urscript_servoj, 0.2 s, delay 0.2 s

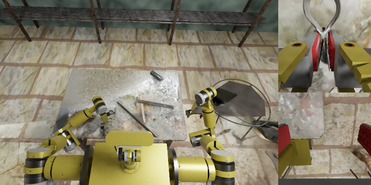R joints -58 83 -107 117 23 -142 -148, 416 -442 227, 4 -1 -100, -3 -100 0, 83. L joints -118 -86 144 -94 -27 105 0, 435 229 64, -1 -3 -100, -85 -53 2, 10. Camera -143 -24 1363, 56 -1 -83, 1 -100 2
servoj([-1.0119, 1.4495, -1.8684, 2.0472, 0.4044, -2.4860, -2.5800]) # right
rq_move(0) # right
servoj([-2.0650, -1.5040, 2.5145, -1.6350, -0.4752, 1.8410, -0.0017]) # left
rq_move(223) # left

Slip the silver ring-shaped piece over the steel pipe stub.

servoj([-1.9974, -1.4074, 2.4890, -1.8000, -0.4738, 1.9056, 0.3040]) # left
rq_move(255) # left
